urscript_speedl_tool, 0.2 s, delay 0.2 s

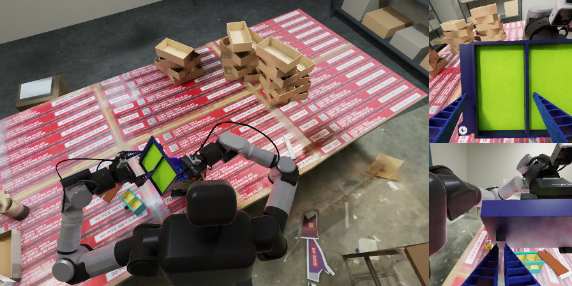R -198 941 436, -80 5 -60, -60 -15 79, 10. L -306 904 512, 74 26 62, 60 16 -79, 101. Camera 1220, -2 83 55, 100 3 0

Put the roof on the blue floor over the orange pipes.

speedl(in_tool([0.000, 0.000, 0.000, 0.00, 0.00, 0.00]), a=5) # right
rq_move(255) # right
speedl(in_tool([-0.003, -0.004, 0.022, 0.00, 0.00, 0.00]), a=5) # left
rq_move(3) # left
